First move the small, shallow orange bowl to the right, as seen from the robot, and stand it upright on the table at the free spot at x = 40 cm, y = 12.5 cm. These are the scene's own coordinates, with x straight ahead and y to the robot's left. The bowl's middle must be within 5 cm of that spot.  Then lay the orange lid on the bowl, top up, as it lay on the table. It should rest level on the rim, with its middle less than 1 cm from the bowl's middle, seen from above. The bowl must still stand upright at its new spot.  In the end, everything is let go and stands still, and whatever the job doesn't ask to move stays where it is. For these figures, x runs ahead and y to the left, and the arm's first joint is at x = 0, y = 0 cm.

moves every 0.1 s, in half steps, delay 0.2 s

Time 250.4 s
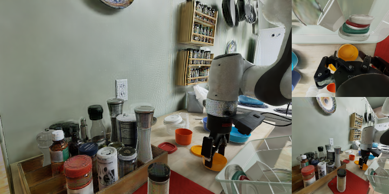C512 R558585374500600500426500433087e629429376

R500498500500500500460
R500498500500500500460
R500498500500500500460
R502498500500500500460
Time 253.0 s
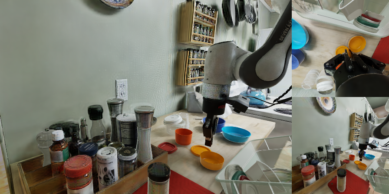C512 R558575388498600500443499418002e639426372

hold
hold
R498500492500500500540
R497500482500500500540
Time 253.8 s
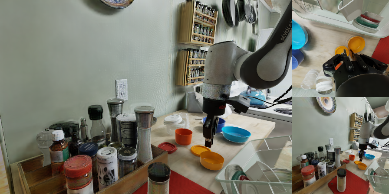C512 R557575385498600500441499419033e639426371

R498500466500512498540
R500500472500512496540
R499502476500512496533
R499502474498512496525
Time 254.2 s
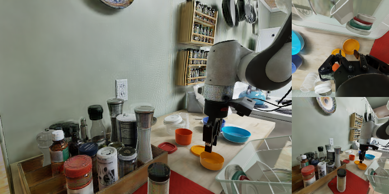C512 R557575380498600500437499422067e639426370

R500504472498510496516
R500504470498510496507
R500504472498510496500
R499504476498508496500
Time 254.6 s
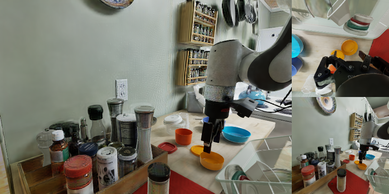C512 R557575378498600500435499424088e639426370

R499504482498506496500
R499504486498506496500
R501504486498504496500
R501504488498504496500
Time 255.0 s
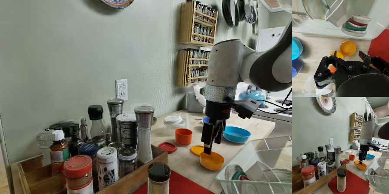C512 R557575377498600500433499426088e638426369

R499504490
R498502496
hold
hold
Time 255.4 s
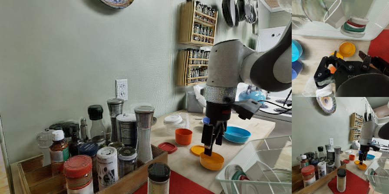C512 R557575375499600500431499427088e638426370

hold
hold
hold
hold
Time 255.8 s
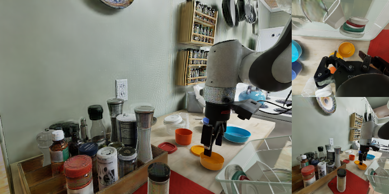C512 R557575375500600499431499427088e637427370

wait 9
R502510502
R502522502
R502532500
R500538498
R496538496
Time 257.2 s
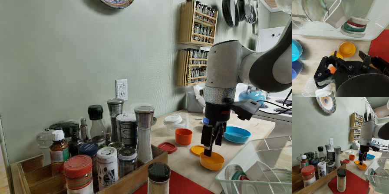C512 R557576376501600501432501427088e636427371

R492534494
R490532493
R490528493
R488526493
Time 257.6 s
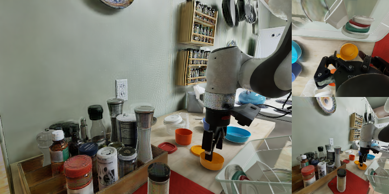C512 R558581376502600501432502427088e633428374

R488524493
R488518491
R488514491
R488510491
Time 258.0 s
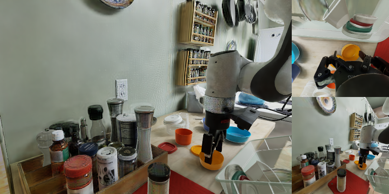C512 R558583377502600501432502427088e631429376

R486508491
R486508491
R486506491
R490506491
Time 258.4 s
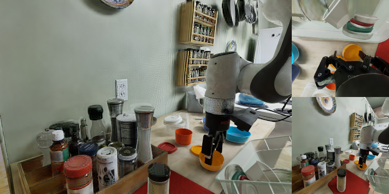C512 R558584376501600501432501427088e630429376

R494506494
R496502496
hold
hold
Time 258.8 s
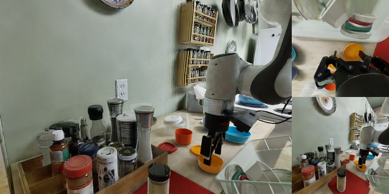C512 R557584375500600499431499427088e629429377

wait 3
R502486500
R502472500
R502458500
R504446500
R506450492
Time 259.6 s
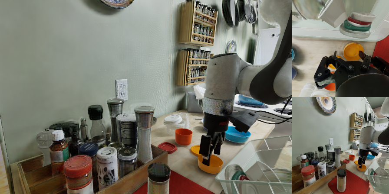C512 R555583375498600499430498428088e630429376

R507458488502496496500
R505468484502496494500
R507476482500496494500
R505482482
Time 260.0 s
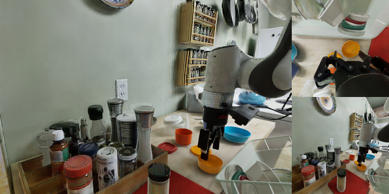C512 R554578375498600500431498428088e633428373

R503486480
R503488478
R505490480
R507492484
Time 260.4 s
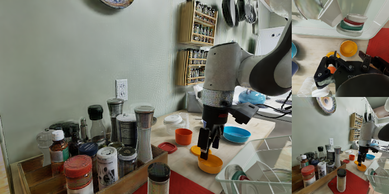C512 R553577373498600500432499427088e634428372

R511492489
R511494491
R511494491
R511494491
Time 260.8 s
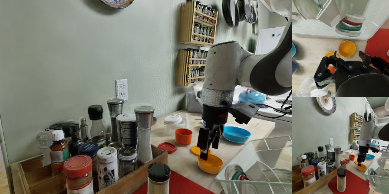C512 R552577372498600500432499427088e634428372

R508494492
R506494496
R504494500
R504494502
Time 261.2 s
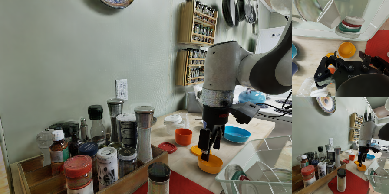C512 R553577371500600499432500427088e634427372

R502496504
R502498504
R502500504
R504502502
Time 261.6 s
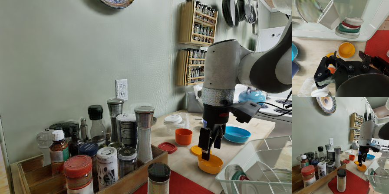C512 R553576371500600500431500428088e635427371

R504502502
R504502502
R504502502
R502502502
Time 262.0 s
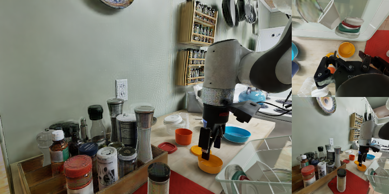C512 R554576371500600500432500427088e635427371

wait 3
R498510502
R498520502
R498530502
R496536502
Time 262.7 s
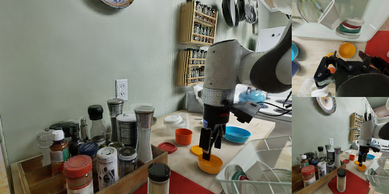C512 R554576371501600500432500427088e634427371

R492538500
R488538499
R486538497
R486534497
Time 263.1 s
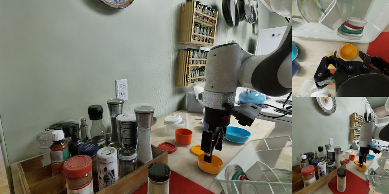C512 R556579372502600500433501426088e632428373

R486532497
R484530495
R484526495
R484522493
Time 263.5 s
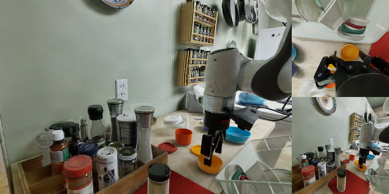C512 R556582372502600500433501426088e630429375

R484518493
R484516493
R484516493
R486516493
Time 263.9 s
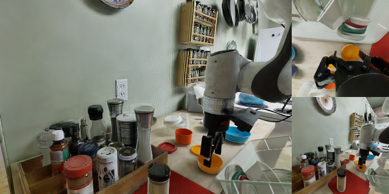C512 R555582372501600500432501426088e629429376

R490512493
R492506494
R494500496
R496496498
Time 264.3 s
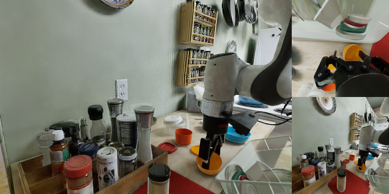C512 R554585371501600499432500427088e626430378

R498494500
R502494502
R502496502
R504496504
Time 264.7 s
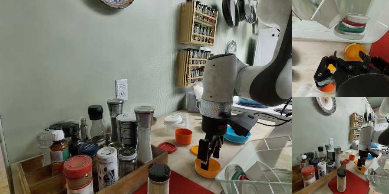C512 R553585371500600499432500427088e626431378

R504496504
R504496504
R504496502
R504496502
R504496502
R504498502
R506498500
R506500500
R504500500
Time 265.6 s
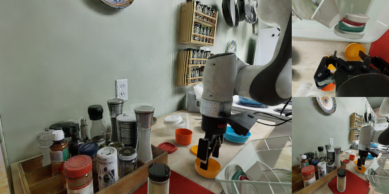C512 R553584371500600500432500427088e626430378

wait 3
R500488500
R500474500
R502462498
R504456498
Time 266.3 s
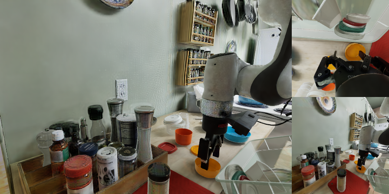C512 R553584372499600500431500427088e628430377

R497462488
R491472479
R491484477
R487496473
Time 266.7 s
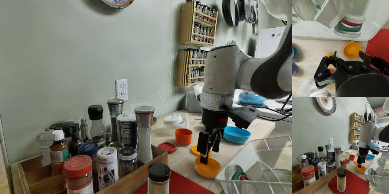C512 R552578371499600501432500427088e631428374

R483500473
R482504471
R481506475496502496500
R485514479496502496500
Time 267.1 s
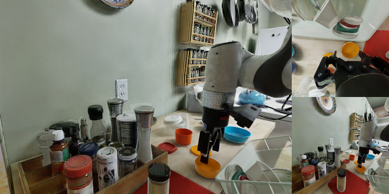C512 R551577368498600502432500426088e632428372

R489520485496502496500
R491524487496502496500
R489526489496502496500
R487526489
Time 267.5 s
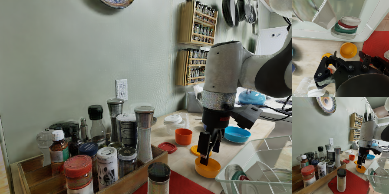C512 R551578367499600502432500427088e631428373

R484522491
R482518493
R482514493
R482512493
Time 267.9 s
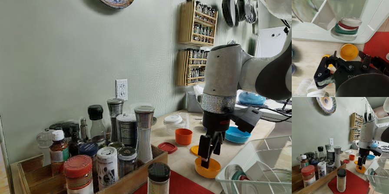C512 R552580367500600502432501427088e630429374

R482512493
R484512493
R486512493
R490510493
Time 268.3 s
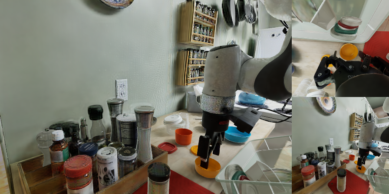C512 R551580367500600502432501427088e629429375

R492506496
R496502498
hold
hold
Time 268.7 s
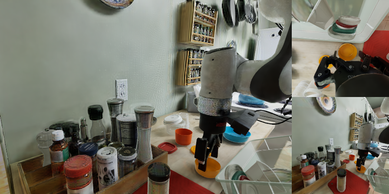C512 R549582366501600500431500427088e626430376

R502496500
R502496502
R502496502
R504496502
R504496502
R504496502
R504496502
R504496502
R504496502
R504498502
R504500500
hold
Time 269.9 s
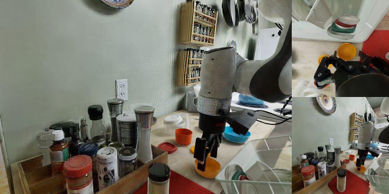C512 R549581366500600500432500427088e626430376

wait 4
R500504500
R500510500
R502514500
R502520502
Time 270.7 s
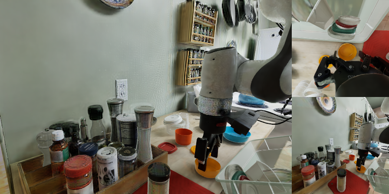C512 R550581366500600500431500427088e627430376

R500520500
R498522500
R498526498
R496524496
